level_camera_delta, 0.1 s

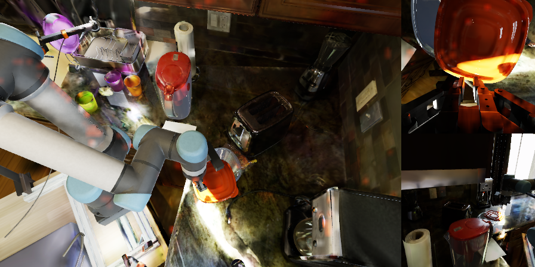R -19 814 254, 0 100 0, 48 0 -88, 15. Camera 962, 0 88 48, 100 0 0

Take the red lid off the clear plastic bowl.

R522495549497512497513
